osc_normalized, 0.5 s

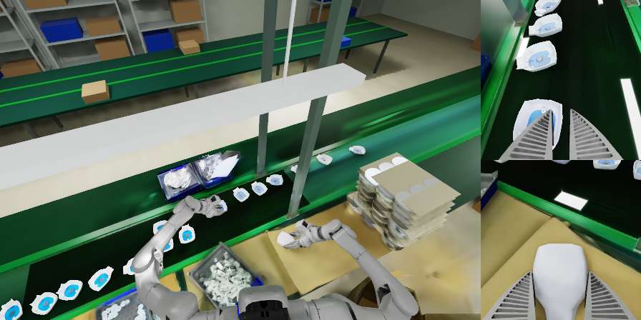R 429 -241 49, 27 51 -82, 80 -59 -10, 80. L 662 133 61, 37 -47 -80, -90 -39 -19, 24. Camera -113 58 1300, 69 -5 -72, -9 -100 -2

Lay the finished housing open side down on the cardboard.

[0.000, 0.000, 0.000, 0.000, 0.000, 0.000, -0.98, 0.013, -0.006, -0.042, 0.039, -0.014, 0.002, 0.58]
